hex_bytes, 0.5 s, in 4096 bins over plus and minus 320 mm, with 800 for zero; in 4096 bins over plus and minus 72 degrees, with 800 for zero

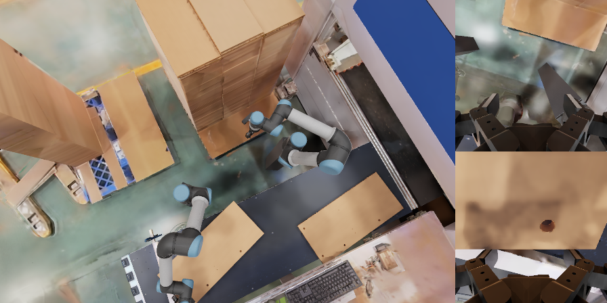R -331 1908 -679, -27 93 -26, 69 0 -72, 85. L 180 1655 480, 4 100 -1, 73 -3 68, 85. Camera 1941, 0 98 20, 100 0 0

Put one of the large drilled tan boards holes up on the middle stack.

8A682D7BE7F88027DD004800800800800800800005
